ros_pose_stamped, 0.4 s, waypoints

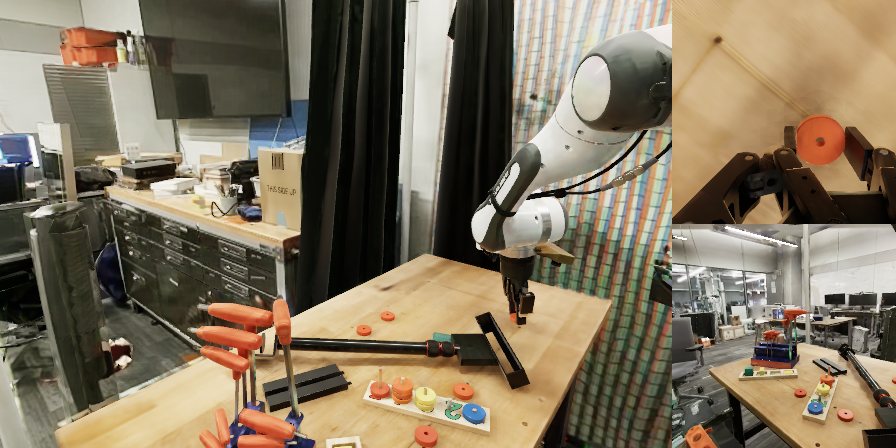R 410 -453 32, -10 -11 -99, -66 75 -1, 36. Camera 132 450 497, 68 -68 -26, -71 -71 -1
pose: {position: {x: 0.4102, y: -0.4531, z: 0.0318}, orientation: {x: 0.354, y: -0.932, z: 0.032, w: 0.066}}
gripper: {position: 0.0357}

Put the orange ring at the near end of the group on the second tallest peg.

pose: {position: {x: 0.4101, y: -0.4211, z: 0.1182}, orientation: {x: 0.341, y: -0.937, z: 0.027, w: 0.069}}
gripper: {position: 0.0000}
